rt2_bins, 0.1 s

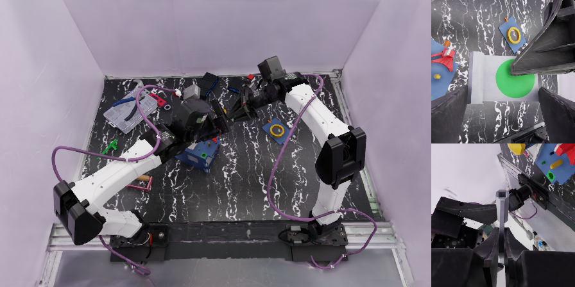R 315 -4 267, -6 86 -51, -22 -51 -83, 5. L 282 26 273, 74 -42 -53, -3 -80 60, 78. Camera -178 29 962, 50 1 -87, -1 -100 -1

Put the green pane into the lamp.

0 128 128 128 128 128 128 255 128 128 128 128 128 128 0
